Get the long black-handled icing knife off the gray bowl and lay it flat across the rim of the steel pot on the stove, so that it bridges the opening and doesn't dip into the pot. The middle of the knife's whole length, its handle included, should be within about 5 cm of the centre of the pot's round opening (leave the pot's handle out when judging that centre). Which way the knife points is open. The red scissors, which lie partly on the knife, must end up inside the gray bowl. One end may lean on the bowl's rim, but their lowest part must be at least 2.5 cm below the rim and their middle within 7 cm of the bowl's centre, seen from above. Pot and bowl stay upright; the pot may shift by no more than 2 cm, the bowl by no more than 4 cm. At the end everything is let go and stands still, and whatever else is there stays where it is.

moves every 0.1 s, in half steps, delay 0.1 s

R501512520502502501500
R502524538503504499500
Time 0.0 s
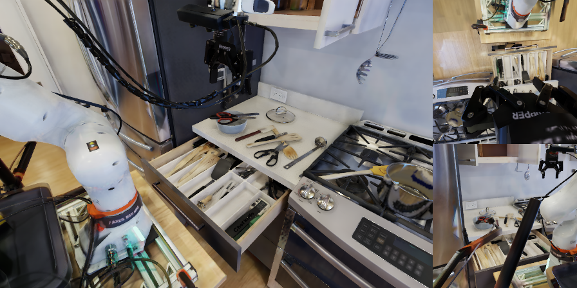C536 R505556378491600497440497580087e405497326

R505546573505508498500
R503564603508512497500
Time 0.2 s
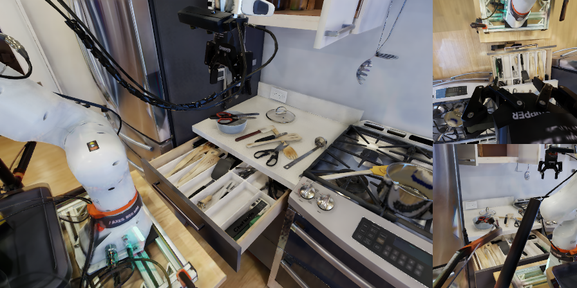C536 R505558381492600499440496580087e406497327

R503582631510516497495
R503592646510518497495
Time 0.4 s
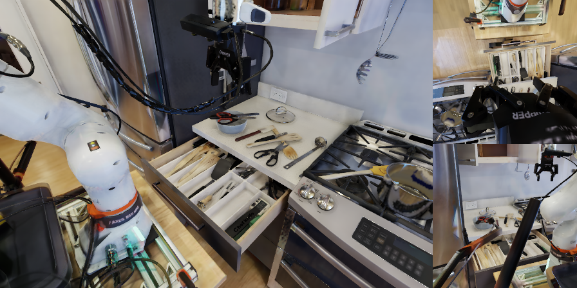C536 R506564390493600501443495582086e408496329

R505596653512520498494
R508598655512522498500
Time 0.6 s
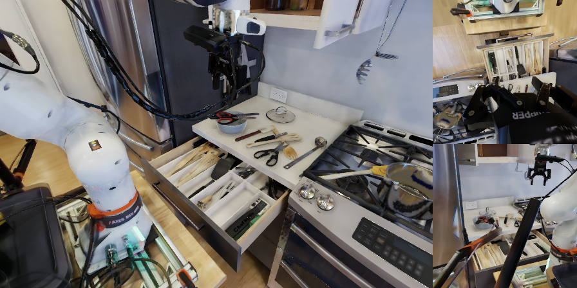C536 R506571402494600505446493584082e411494332

R508598655512522498500
R510596655512522498500
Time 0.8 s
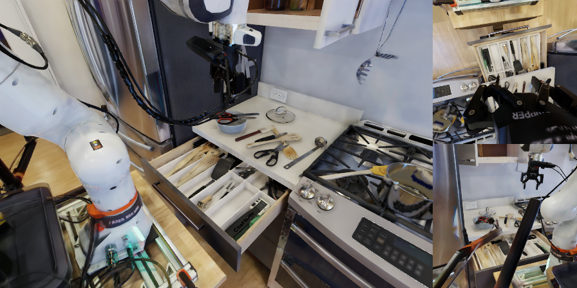C536 R506576411495600507449491585080e415493334

R509596657512522498500
R509594659512522498500
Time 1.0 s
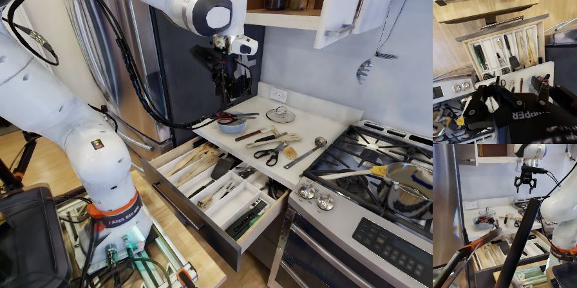C536 R507584422496599511453489588080e420492339

R511594660513522499493
R512594662513524499493
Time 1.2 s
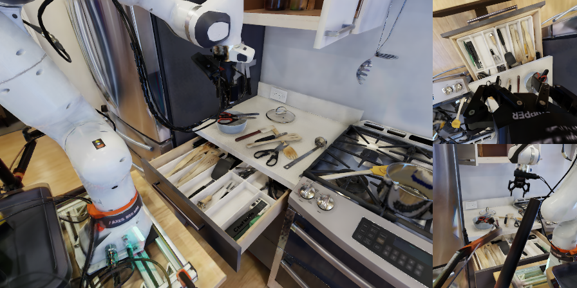C536 R507593437498599515458486590079e427491347

R515592664513524499492
R516590668513524499500
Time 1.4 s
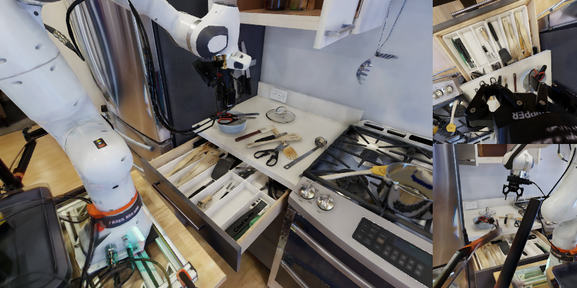C536 R507598445500598518462484591073e431491352

R517592671515524500500
R518592674516526498500
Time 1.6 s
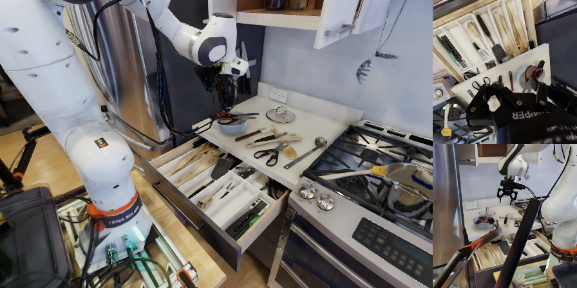C536 R508607459503597522467480592071e439493361

R518594674518526499500
R520594674518528499500
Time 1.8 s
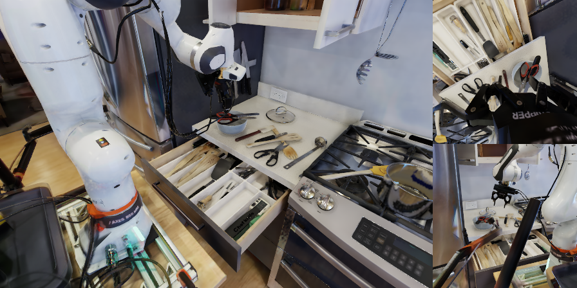C536 R508613471505596526473476593071e445496369

R520588659516526498500
R520580646516526498500
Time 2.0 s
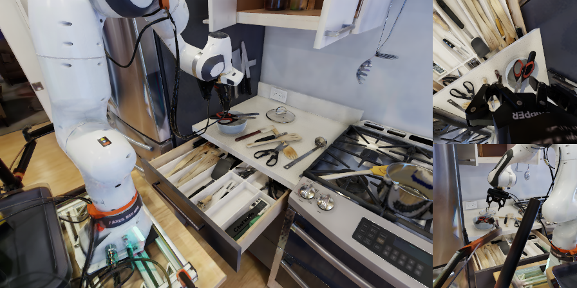C536 R508620483508595530479472594071e450500377

R519562618512522496500
R521546593510518496500
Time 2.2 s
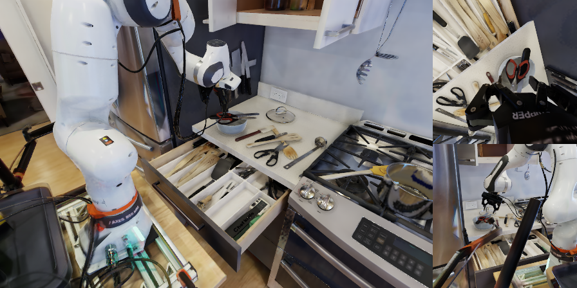C536 R508625490509594533483469594071e454504382

R522524558506512496500
R521508534503508497500
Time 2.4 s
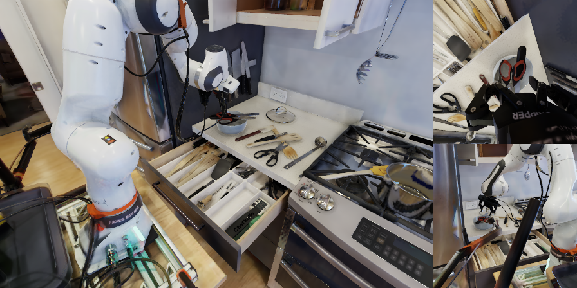C536 R509629497511593535487466593071e456508388

R518498518
R515492510
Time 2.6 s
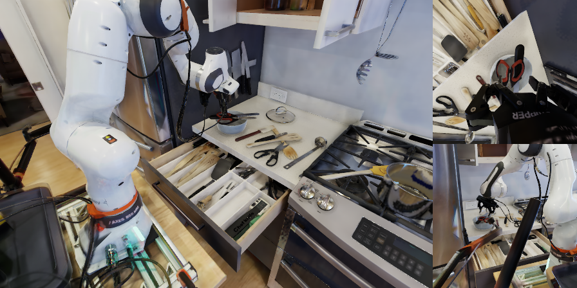C536 R509630498512593535488466593071e456509389

R512494507
R509496506
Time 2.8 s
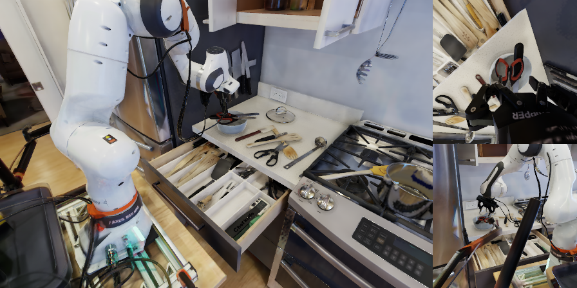C536 R510629499512593536488466593071e456509390

R505498504
R503500503
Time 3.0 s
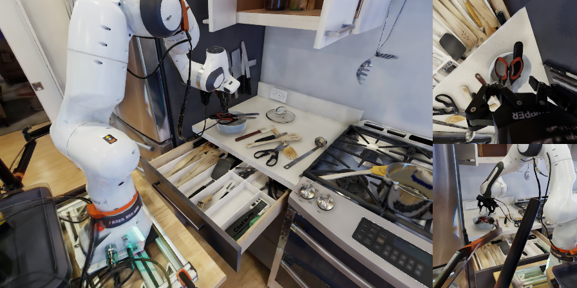C536 R511629499513593536489466593071e456509390

hold
hold
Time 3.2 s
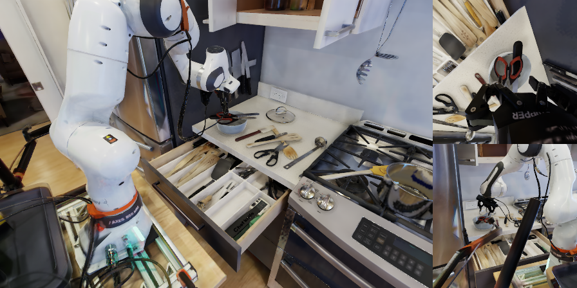C536 R511629499513593536489466593071e456509390

hold
hold
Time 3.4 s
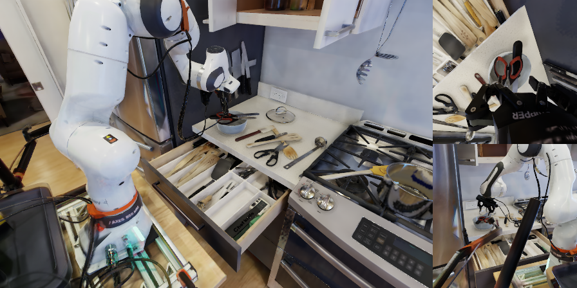C536 R511629499513593536489466593071e456509390

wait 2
R490514504
R481528510
R481544516
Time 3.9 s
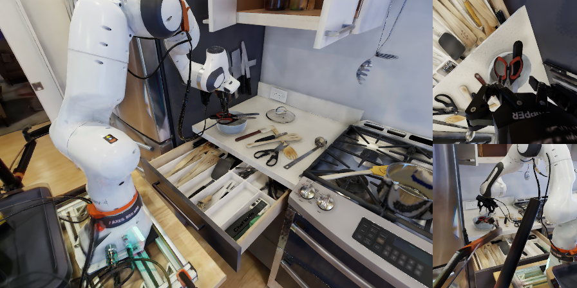C536 R510630499513593535489466593071e456510390

R487554521
R498554525
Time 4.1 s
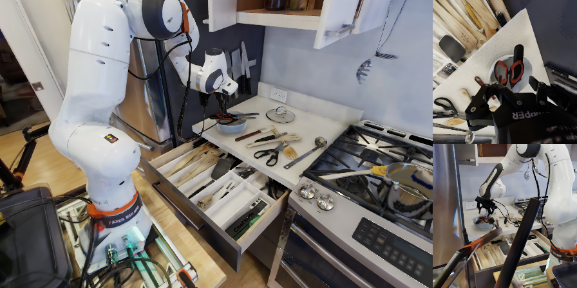C536 R508634500512593534489467594071e457511393

R507552525
R512540522
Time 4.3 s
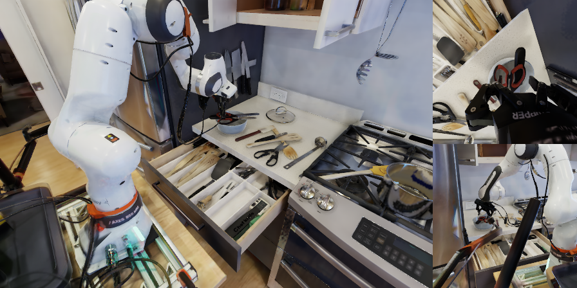C536 R508638502512593534489467594071e457513395

R511530520
R509516515
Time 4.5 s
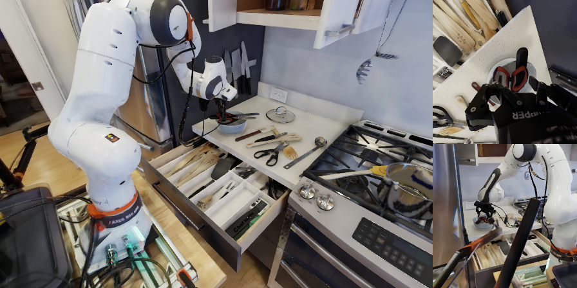C536 R508640502512593534489467594071e458515396

R506506511
R505498509
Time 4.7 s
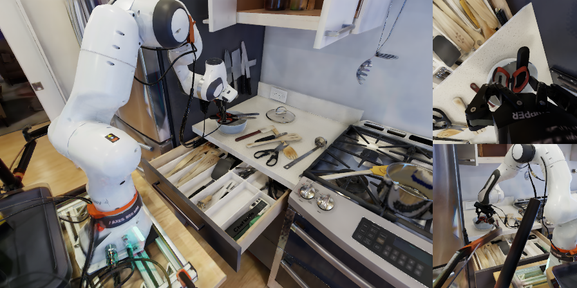C536 R509642503512593534489467594071e459516398

R504496506
R503498503
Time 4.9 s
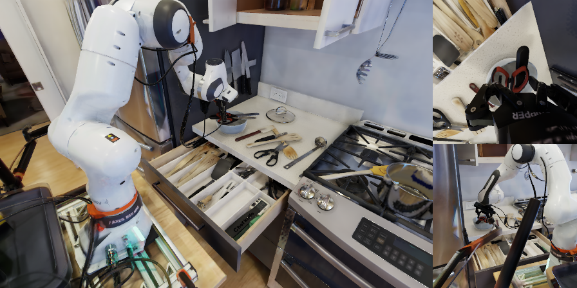C536 R509642504513593535489467594071e459517398

R500500500
R500502500502500501460
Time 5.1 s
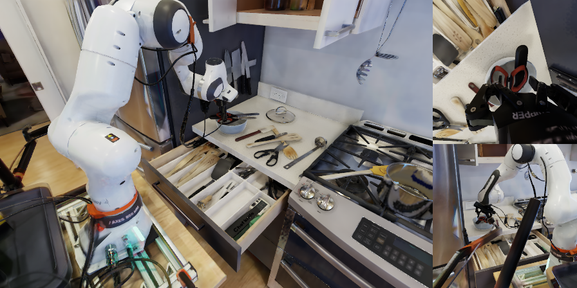C536 R509642504513593535489466593071e459517398

R498502499500500500460
R499502497500500500460
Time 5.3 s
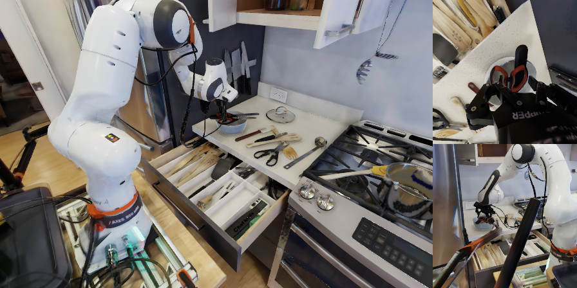C536 R509642504513593535489466593059e459517398

R499500497500500500460
R499500497500500500460
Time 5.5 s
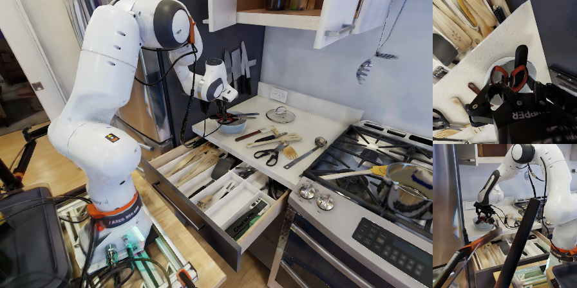C536 R509642504513593535489466593059e459517398

R499500497500500500460
hold
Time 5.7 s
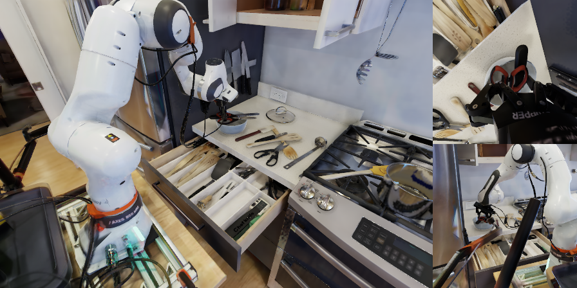C536 R509642504513593535489466593059e459517398

hold
R499486497
R499472497
R499462497
R499450497
R497454497
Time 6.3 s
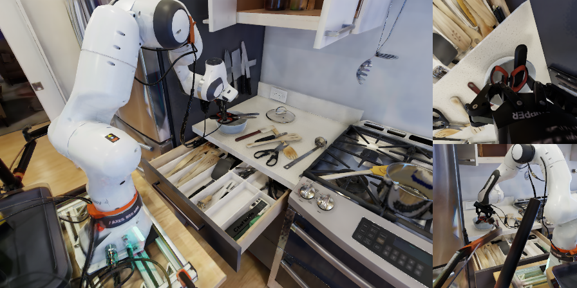C536 R510640505514592536489465593059e459516397

R496464494
R493474491
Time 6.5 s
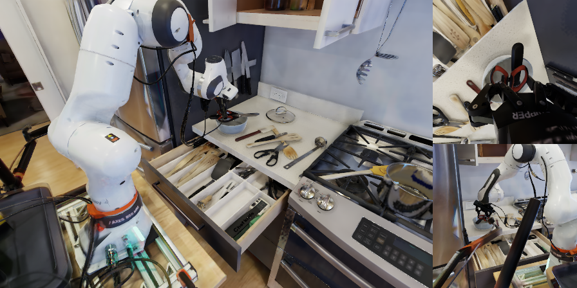C536 R510638505514592537488464593059e458516397

R492482488
R492484488
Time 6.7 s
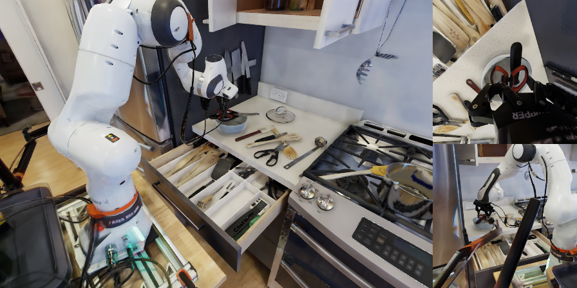C536 R510637505514592537488464593059e458515397

R492484488
R494484489
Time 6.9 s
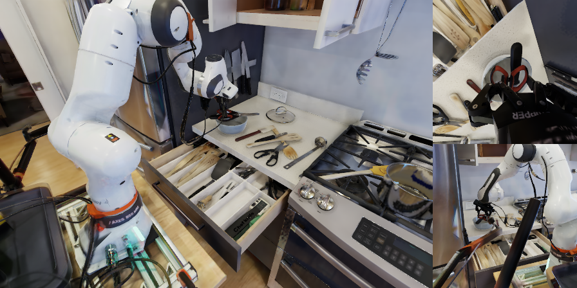C536 R510637505514592536489465593059e458515396

R495488491
R496492494
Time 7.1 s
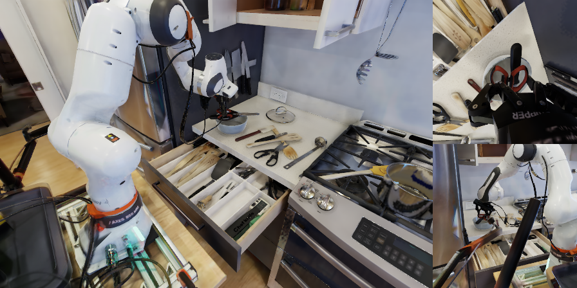C536 R509636505513592536489466593059e458514396

R497498497
hold
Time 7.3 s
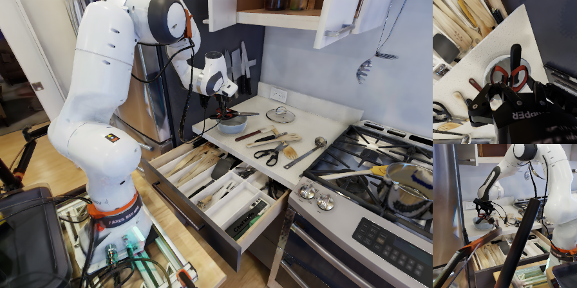C536 R509635504513593535489466593059e457513395

R502504501
R504504502
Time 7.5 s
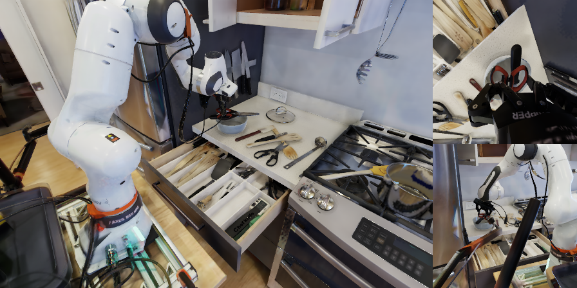C536 R509635504513593535489466593059e457513395

R503502503
R503502503
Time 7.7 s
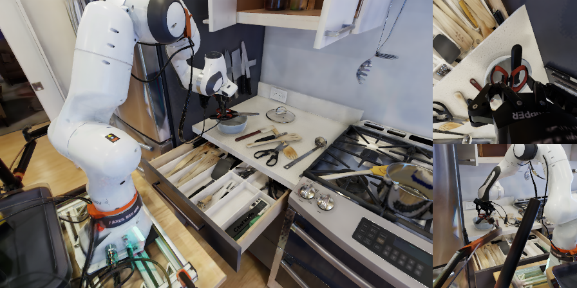C536 R509635503513593535489466593059e457513395

R500502504
R500502504
R500502504
R502502505
R502502505
R502502505
R503502503
R502502505
R502502505
R502502505
R496498488499490502490
R492494473497480503490
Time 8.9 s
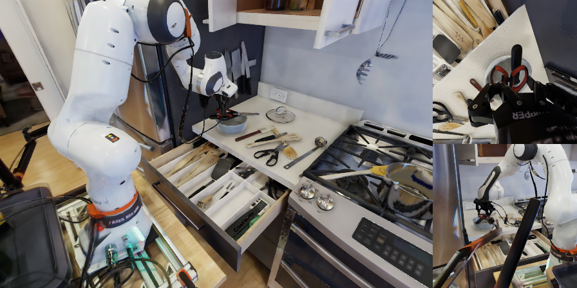C536 R509635503513593535489466593059e457513395

R482488443491464505490
R475482414487450505490
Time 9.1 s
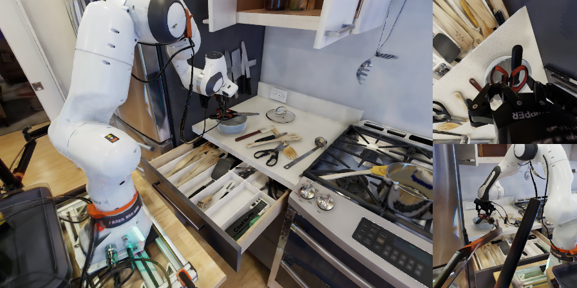C536 R508636503510593535483467593059e459513394

R467472390484440507490
R462464376484434507490
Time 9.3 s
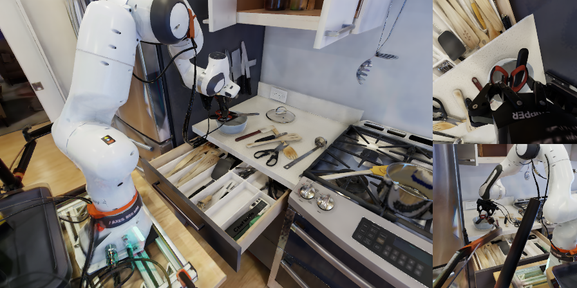C536 R507636497504594533472470591059e460511390

R458460375482432508490
R457462377480432507490
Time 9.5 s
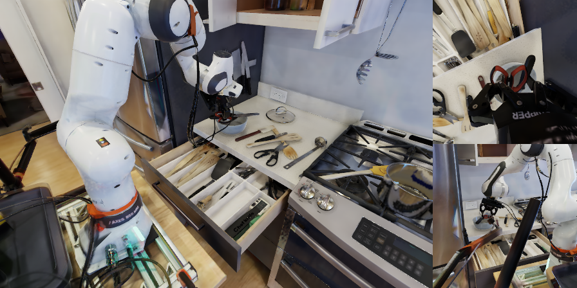C536 R506635491499595530462472588059e461509386

R465470391478434506490
R473476403477434508490
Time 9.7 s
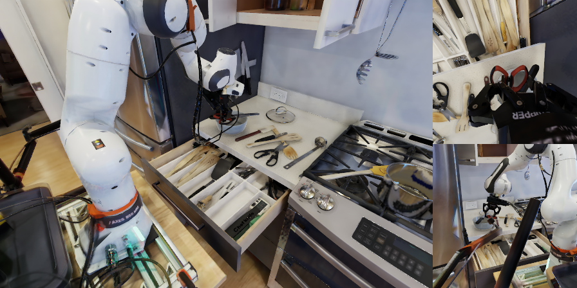C536 R504632482491597523446476580059e461506382

R484484418475436509490
R496488429470436509490
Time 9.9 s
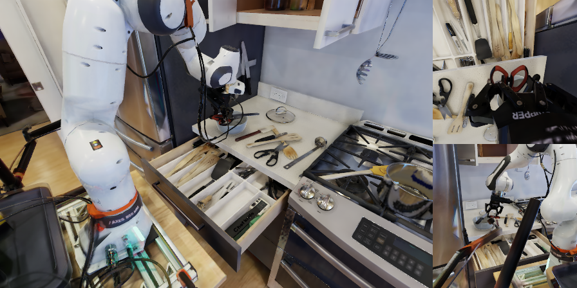C536 R502632477487598517437478575059e460505380

R510494450471436508490
R519500469472438506490
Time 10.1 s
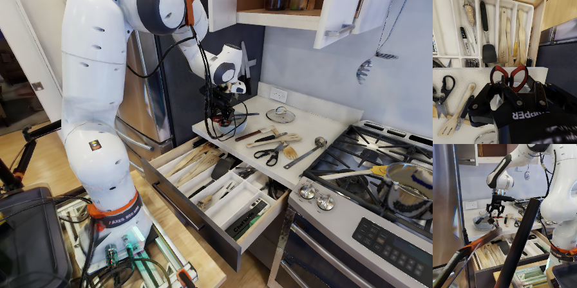C536 R501631472482598508427482566059e461505380

R529516497480442502490
R533528520486448498490
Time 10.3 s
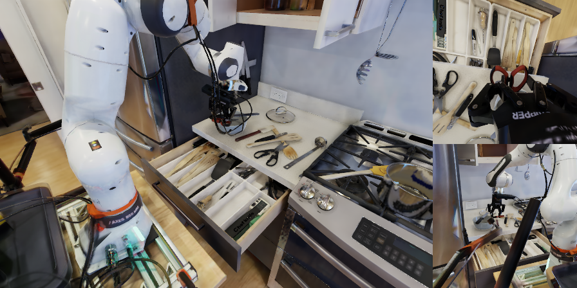C536 R502630469481598498418485556059e462507381

R532536539491454496490
R531536547493460495490
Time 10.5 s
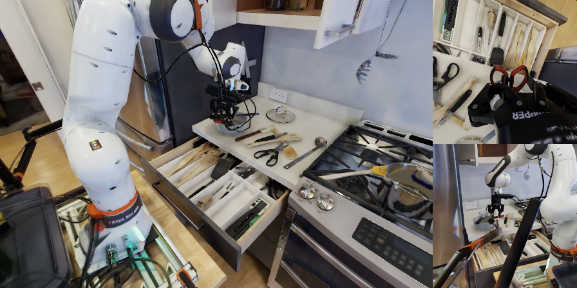C536 R505633471483598493411488544059e466511384

R528530544496468494490
R526524537498476495490
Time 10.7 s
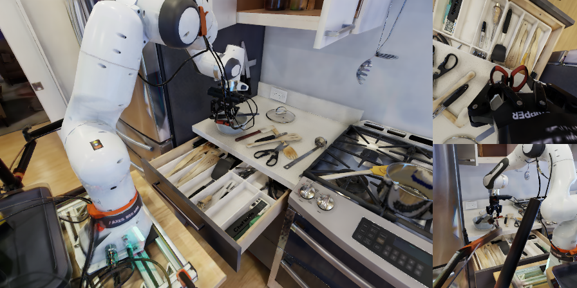C536 R506636474484598491408489538059e467513387

R525518528500480496490
R525514523500484496490
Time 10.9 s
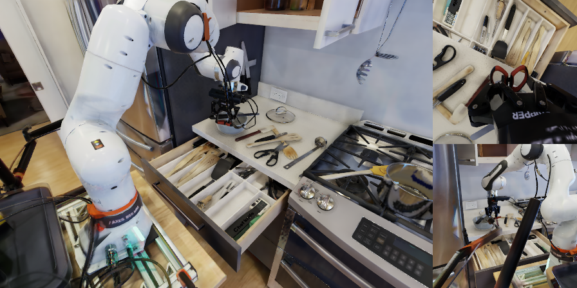C536 R507638478485598491406489533059e469516390

R523514522500486496490
R521514522500486496490
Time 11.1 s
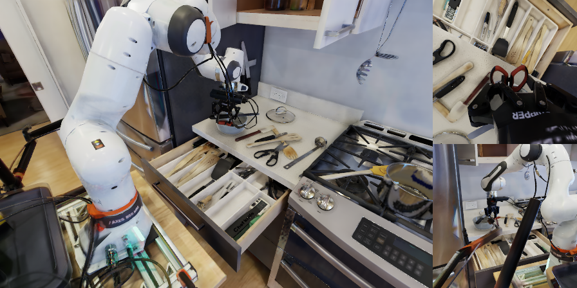C536 R508639480486599491406490531059e470518391

R521516524502486494490
R521518524502486494490
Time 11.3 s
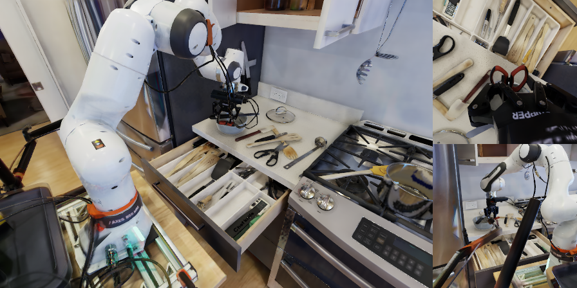C536 R508641481487599491405490530059e471519392

R519512516502490494490
R517506511500492496490
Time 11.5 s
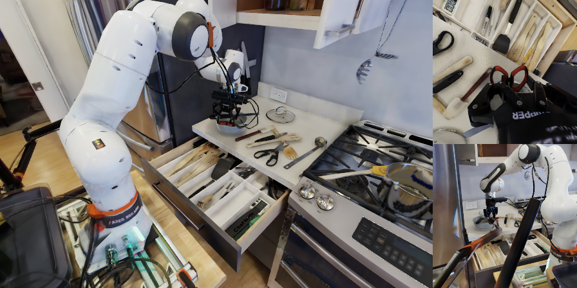C536 R509642483487599491405490528059e471521393

R517502507500492496514
R516498504500492496510
